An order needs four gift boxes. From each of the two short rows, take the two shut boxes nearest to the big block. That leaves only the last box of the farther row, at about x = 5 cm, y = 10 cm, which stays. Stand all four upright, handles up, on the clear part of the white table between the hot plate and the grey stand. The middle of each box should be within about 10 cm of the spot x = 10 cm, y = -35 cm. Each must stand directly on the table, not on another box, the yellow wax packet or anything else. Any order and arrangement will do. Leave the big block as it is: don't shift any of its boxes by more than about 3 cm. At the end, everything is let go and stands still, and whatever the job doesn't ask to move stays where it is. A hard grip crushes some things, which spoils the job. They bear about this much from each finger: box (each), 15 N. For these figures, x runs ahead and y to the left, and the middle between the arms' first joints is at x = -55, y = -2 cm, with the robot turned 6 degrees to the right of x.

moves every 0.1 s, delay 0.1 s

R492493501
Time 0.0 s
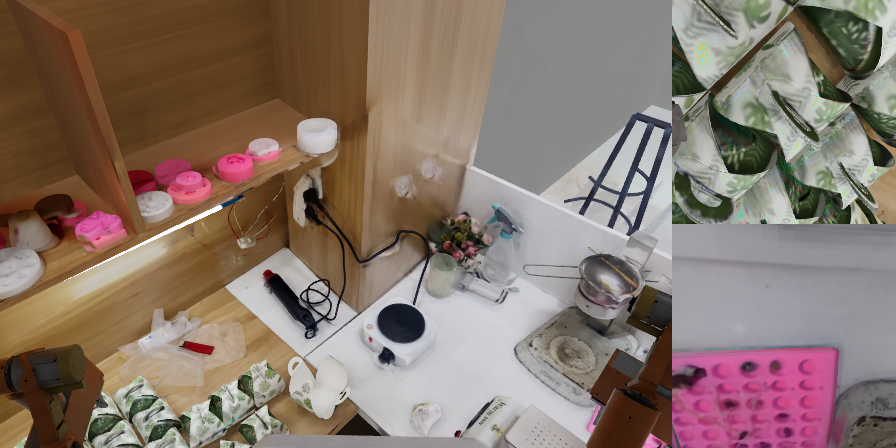C540 R622707354498600499428499569083e578693316 L394710360499597524504476597084e418711305

R485484505
R473475508
R465470508
R457471511502496499500
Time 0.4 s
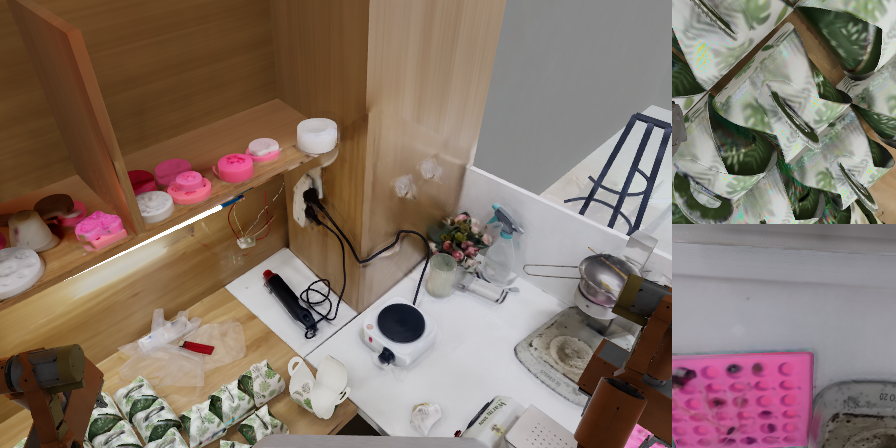C540 R614700355498600499428499569083e572689318 L394710360499597524504476597084e418711305

R451473513503492499500
R444479515504487498493
R441484517506483497493
R439488517506481497492
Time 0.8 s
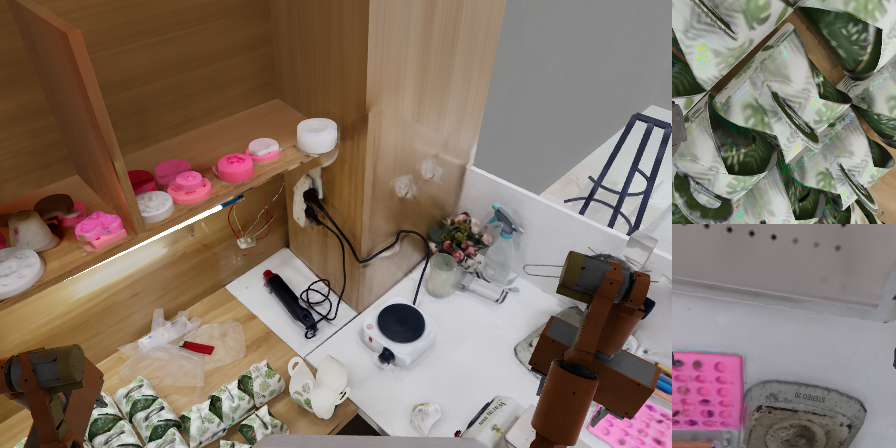C540 R592690361500600504418498558079e560682317 L394710360499597524504476597084e418711305

R439489517506481498494
R440491516506481497492
R439492515507481497493
R438495511507481497492
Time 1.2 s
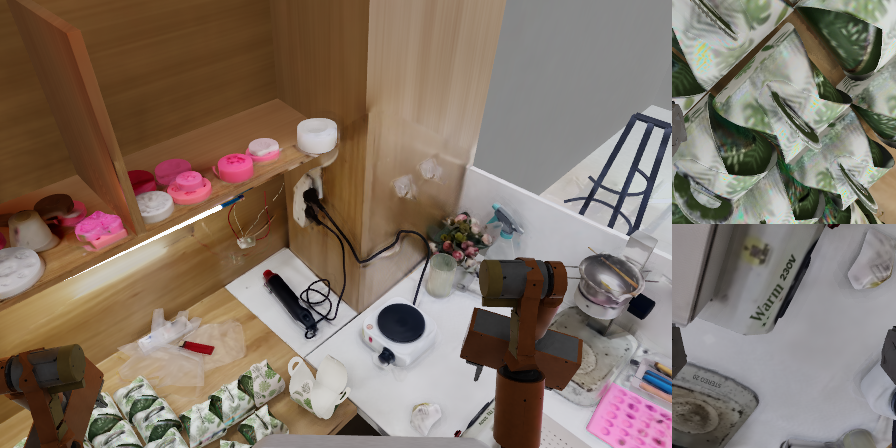C540 R565686368501599513406496533070e555683313 L394710360499597524504476597084e418711305

R438497508506481497493
R438500504506481497492e504502503
R438501501506482497493
R439505496506482496492
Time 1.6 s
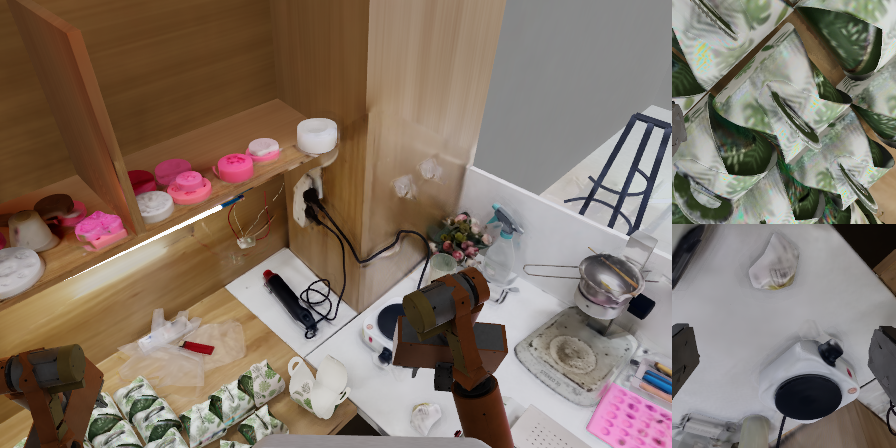C540 R538685371499597522400498506060e556685312 L394710360499597524504476597084e418711305

R438507493507482497494e502501502
R439511489506481497493e503502502
R442513486506481496494
R442514483507482497492
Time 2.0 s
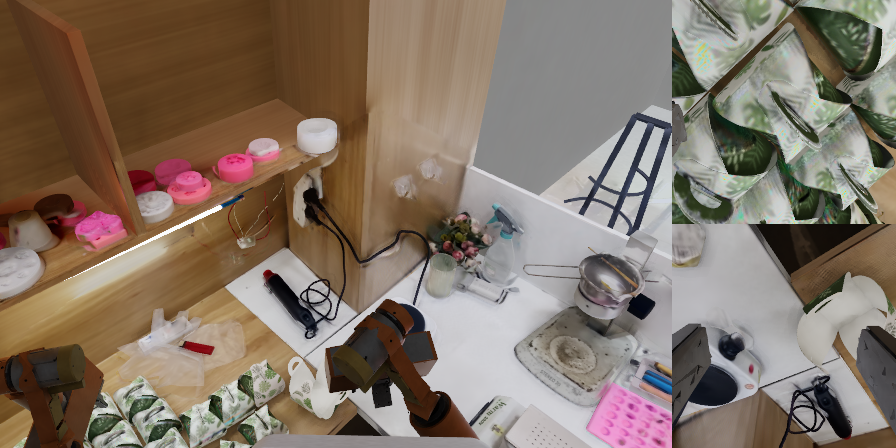C540 R512688368496595530402503479051e555685312 L394710360499597524504476597084e418711305

R442515481507482497494e499497504
R443516482506482497493e500493508
R445516483506482497494
R454519487506484497495
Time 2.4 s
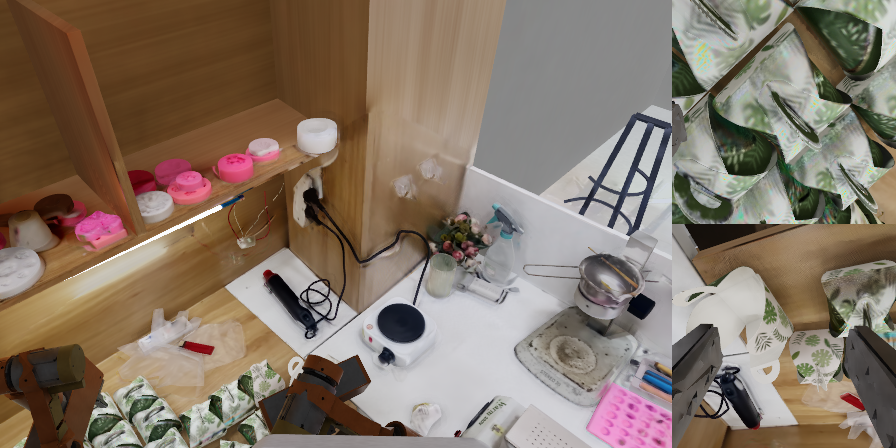C540 R486694360490592537412509454043e553684313 L394710360499597524504476597084e418711305

R462522491505486497500e501492509
R478521498503491498500e507494513
R491518504503494499500
R498511504502497499500
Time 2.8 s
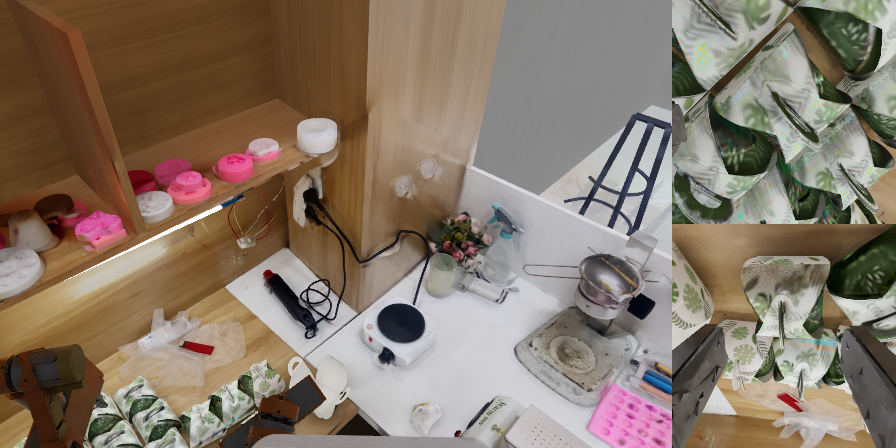C540 R472702357485590540422514439040e553682315 L394710360499597524504476597084e418711305

R501504503
R501501502
R501501502
R501501502
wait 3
R496506508500500500493
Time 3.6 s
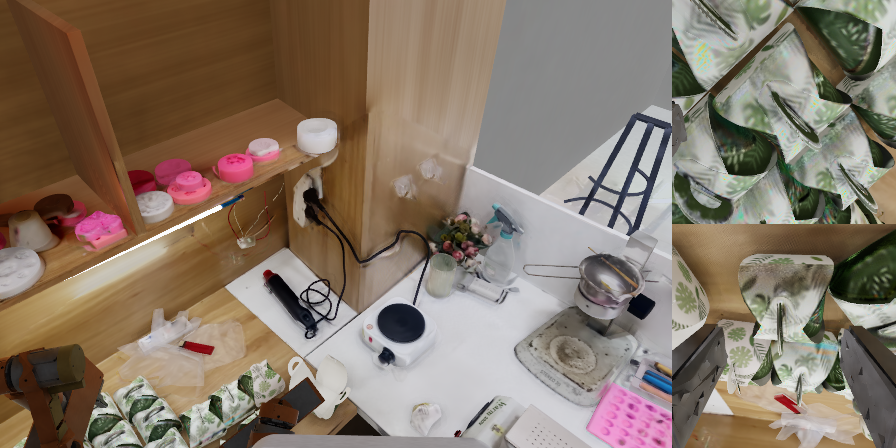C540 R471704357485590541423515438040e554682315 L394710360499597524504476597084e418711305

R492511516500500500493
R490516522500501499490
R488518524500501499491e498485511
R490516519500500500493e501487511
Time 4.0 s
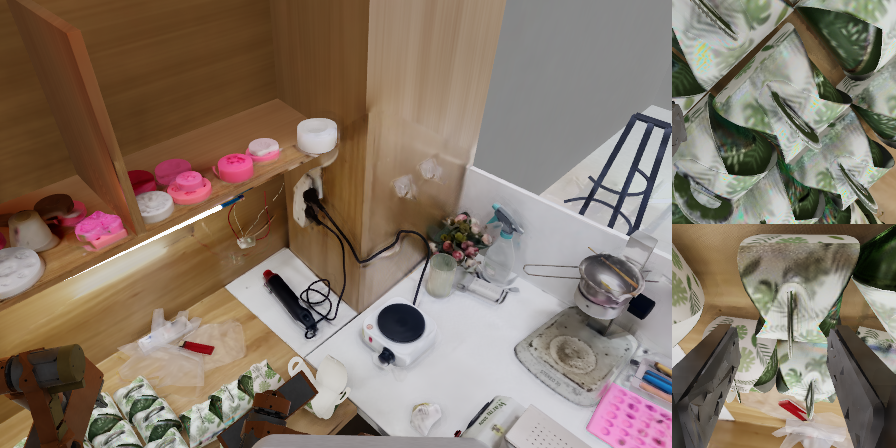C540 R468710365486590541423516439029e554680317 L394710360499597524504476597084e418711305

R493514515500500500495
R496515511
R496513508
R498507504500500500481
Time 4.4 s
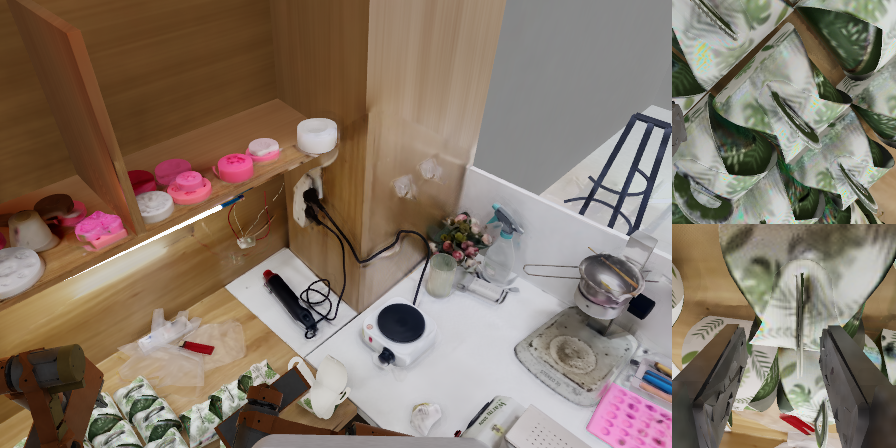C540 R466717371486590541423516439025e554677319 L394710360499597524504476597084e418711305

R499502501500500500481
hold
hold
hold
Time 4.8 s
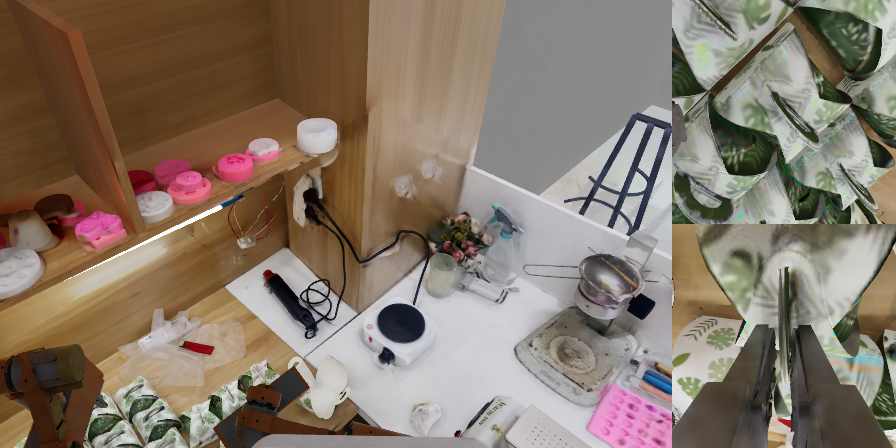C540 R465718371486590541423516439004e553676319 L394710360499597524504476597084e418711305

hold
R502490500
R503480500
R502471501e501486512
R502467501e500482513
R502460502
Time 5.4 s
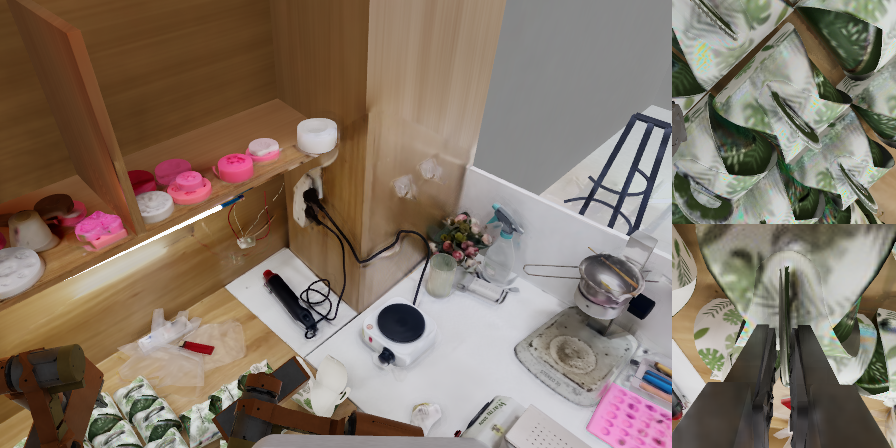C540 R466709371486590540423516438003e553673322 L394710360499597524504476597084e418711305

R501457501
R500464501
R499472500
R500486500e501487508
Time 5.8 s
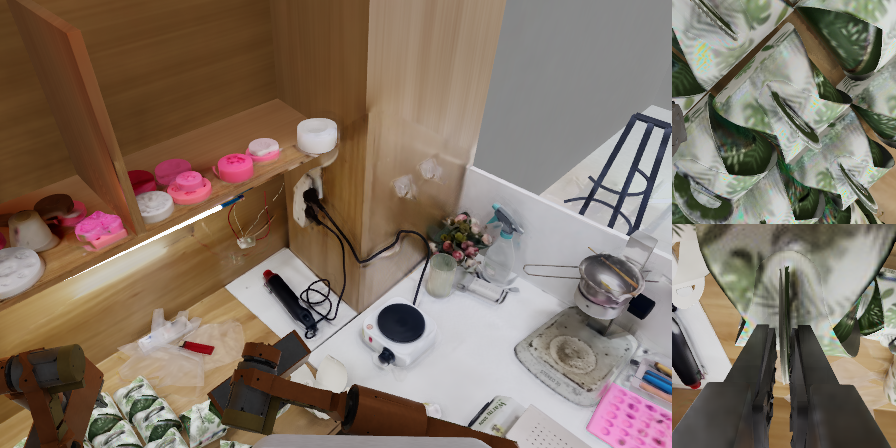C540 R467694372486590541423516439003e551665325 L394710360499597524504476597084e418711305

R500496500e503493507
hold
hold
hold
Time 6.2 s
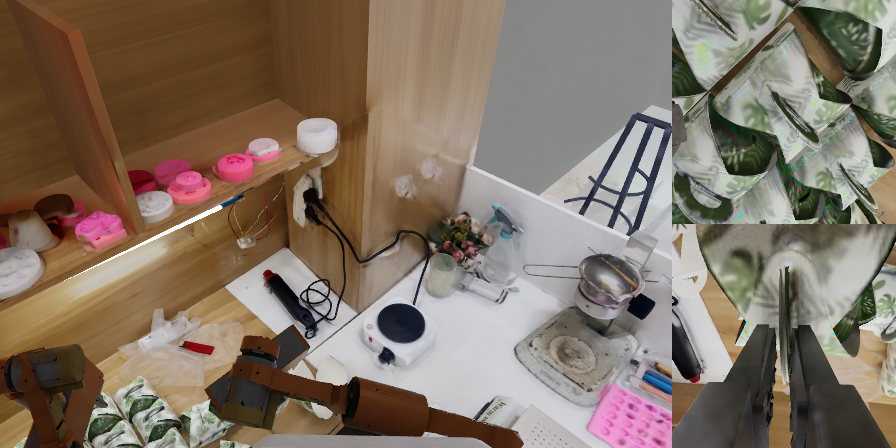C540 R466691371485590541423515438003e551662327 L394710360499597524504476597084e418711305

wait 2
R506496509500506500500
R513493518500512500500
R524492527501519500500
R533492532501524500500e508486513
R540494531500525500500e512487515
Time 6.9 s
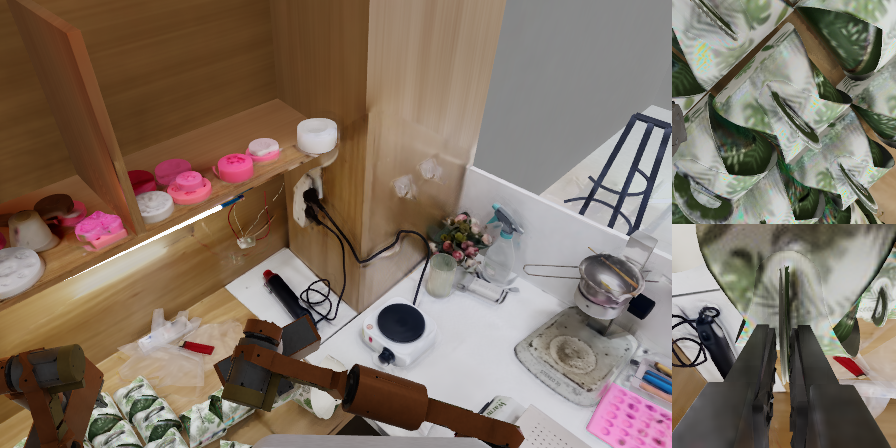C540 R474689379495590543411515457003e552660328 L394710360499597524504476597084e418711305

R544496530500526500500
R545498528500526500500
R545499528500526499500
R546499527500527500500e513488513
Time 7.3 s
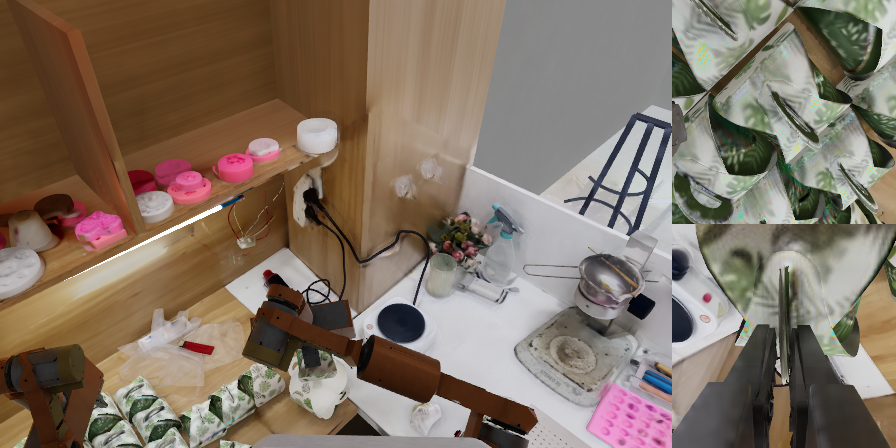C540 R493688391512590541401515494003e556656333 L394710360499597524504476597084e418711305

R546500525500527500500e515488514
R549501523500526499500
R549502519500526500500
R550504516500527500500
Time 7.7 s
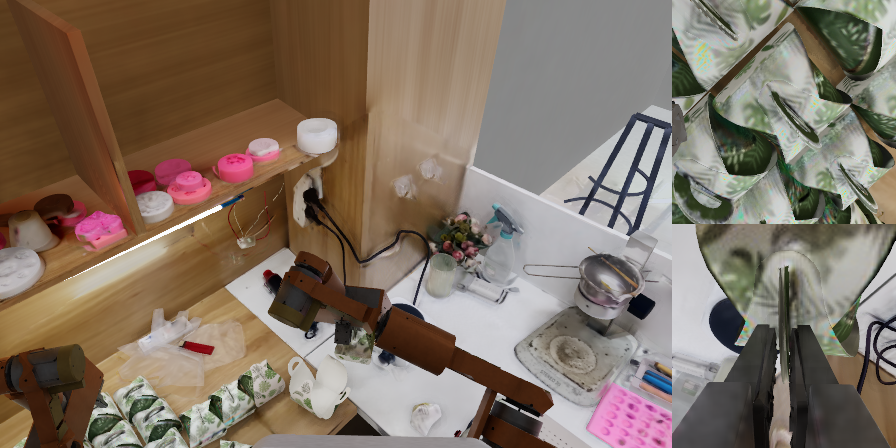C540 R513688401527590533407516533003e562653338 L394710360499597524504476597084e418711305

R551505514500527500500
R551506511500526500500
R552507509500526500500
R551508506500527500500
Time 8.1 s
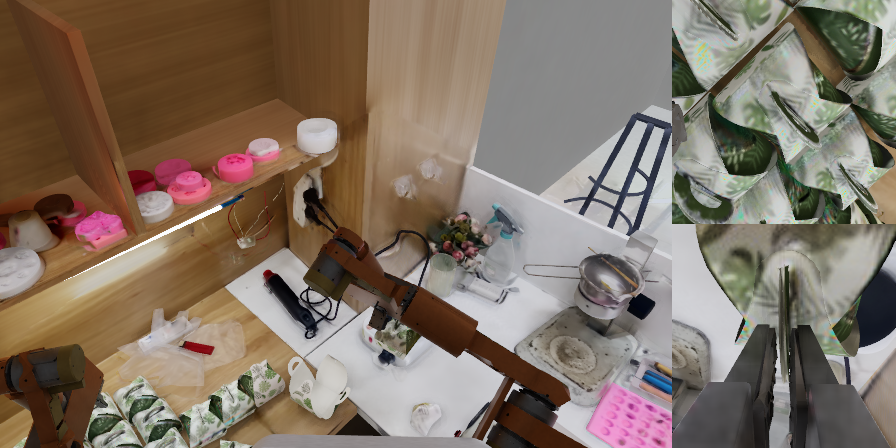C540 R534691406538590520427515567003e569653341 L394710360499597524504476597084e418711305

R552509504500527500500
R552510502500526500500
R552511502500526500500
R551513502499527500500
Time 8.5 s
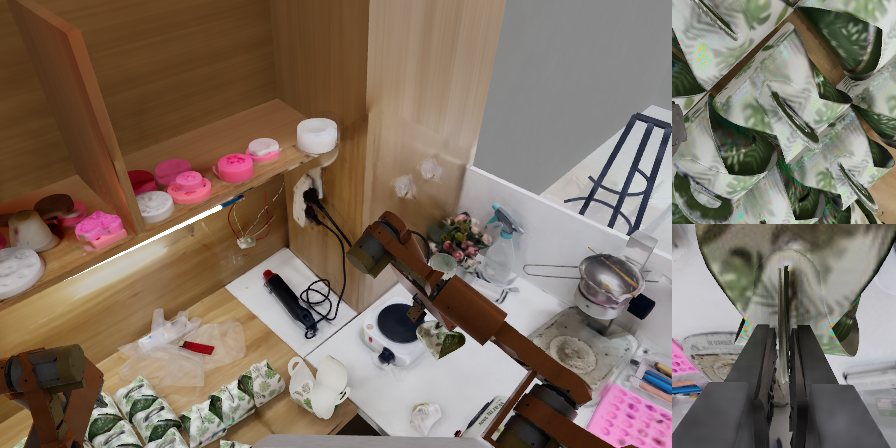C540 R556694407542591504460515590003e577655343 L394710360499597524504476597084e418711305

R551513502499527500500
R545518503500518499500
R540523505500509499500
R534529505500503500500
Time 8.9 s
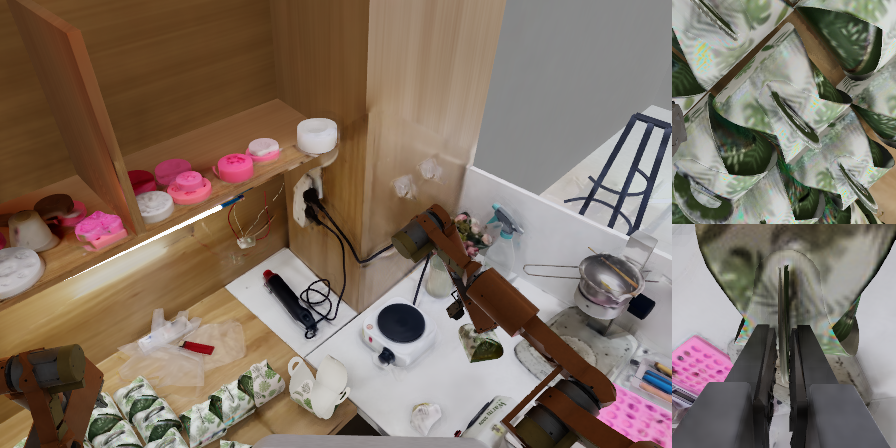C540 R576701408542590490490516598003e587658345 L394710360499597524504476597084e418711305

R530530505
R520526503
R512521502
R506516501
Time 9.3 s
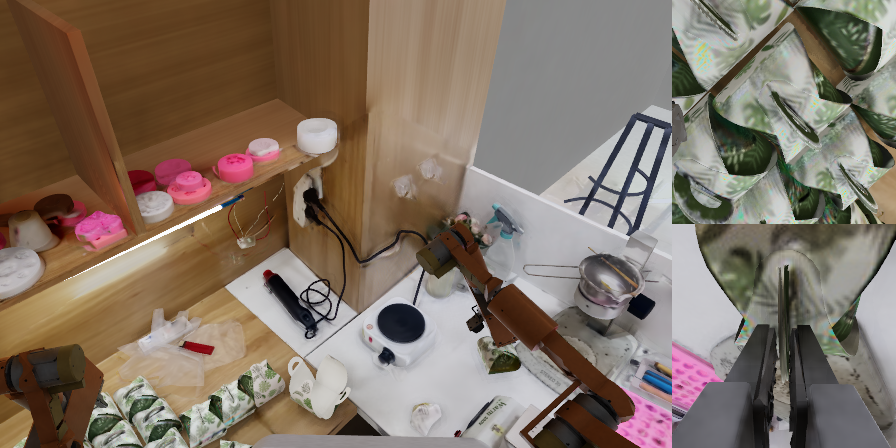C540 R587713409542590489492516598003e594665344 L394710360499597524504476597084e418711305

R502514500
R500508500
R500502500
hold
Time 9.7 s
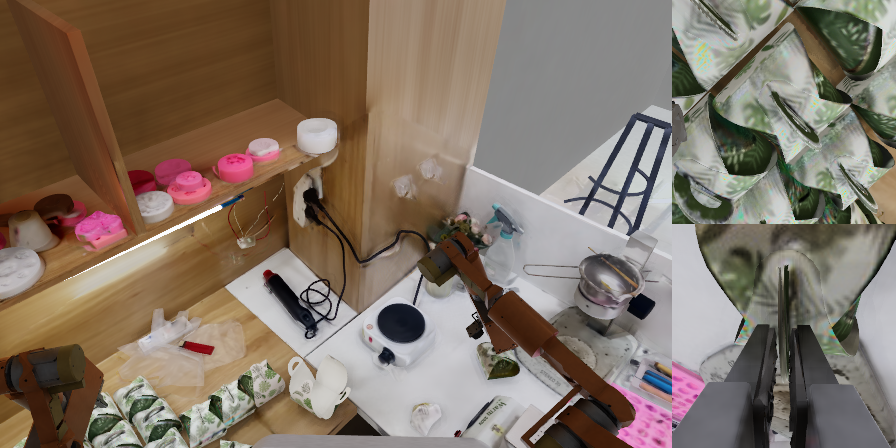C540 R588717409542590489492516598003e595666343 L394710360499597524504476597084e418711305

hold
R500500500500500500514
R500500500500500500514
hold
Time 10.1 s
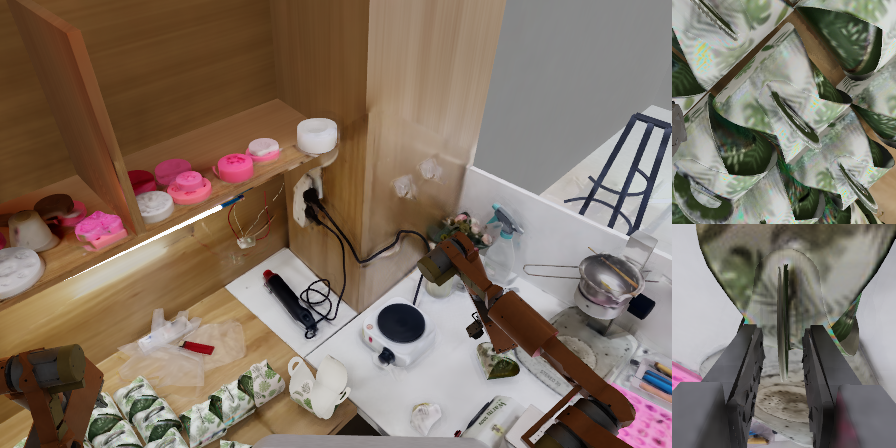C540 R588717409542590489492516598015e594666343 L394710360499597524504476597084e418711305

hold
hold
hold
R498488500500500500512
R496477501500500500512
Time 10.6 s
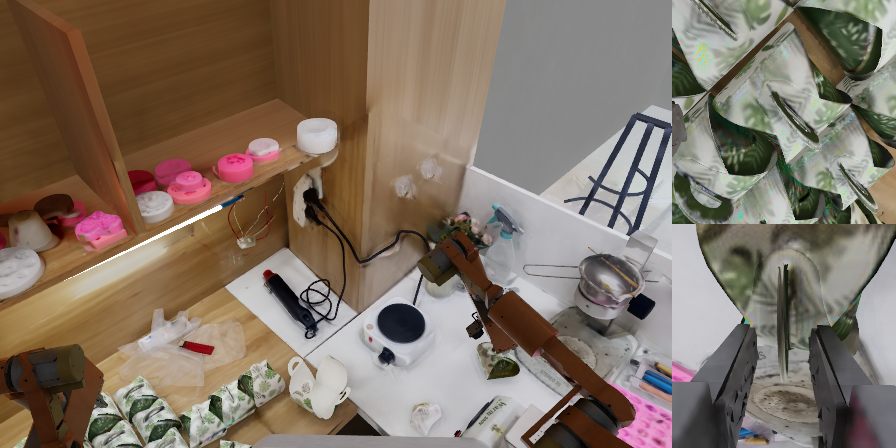C540 R588717409542590489492516598021e594666343 L394710360499597524504476597084e418711305

R482470501501495501512
R469468499501489502509
R453475496502481503500
R443483494503475503500
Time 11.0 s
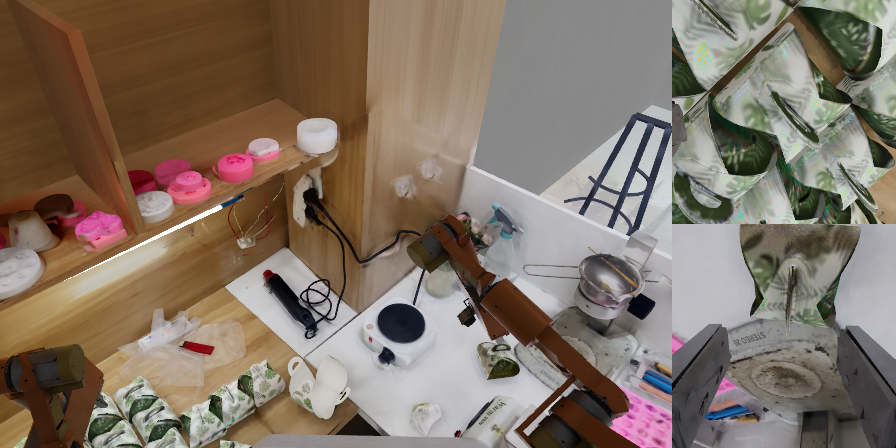C540 R579705409541591495480514597037e590663344 L394710360499597524504476597084e418711305

R439487493503473504500
R440487493503473504500e475507489
R439486493503473504500e475506489
R438487492503473504500
